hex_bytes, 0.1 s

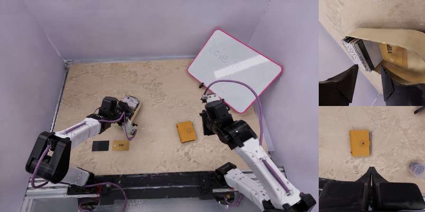R 189 758 300, -12 81 58, 98 1 19, 0. L -200 875 446, 39 76 51, -55 64 -53, 50. Camera 938, -1 88 47, 100 2 0

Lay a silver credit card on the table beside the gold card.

800800800800800800FFF80180880380080080070D
